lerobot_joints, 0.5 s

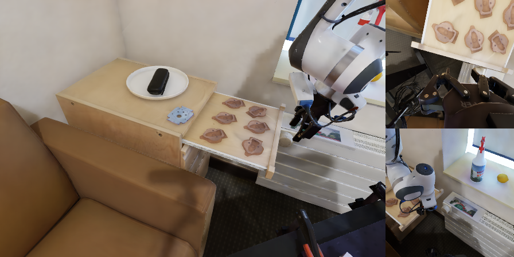R joints -5 29 3 -139 59 171 52, 459 -48 16, 13 14 -98, 91 -42 6, 70. Camera 45 432 492, 70 -21 -68, -24 -97 5
{"j1.pos": -4.7, "j2.pos": 29.1, "j3.pos": 2.9, "j4.pos": -139.2, "j5.pos": 58.8, "j6.pos": 170.9, "j7.pos": 52.1, "grip.pos": 78}

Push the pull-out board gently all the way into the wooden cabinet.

{"j1.pos": -12.1, "j2.pos": 40.7, "j3.pos": 8.6, "j4.pos": -129.8, "j5.pos": 71.2, "j6.pos": 173.5, "j7.pos": 48.9, "grip.pos": 79}
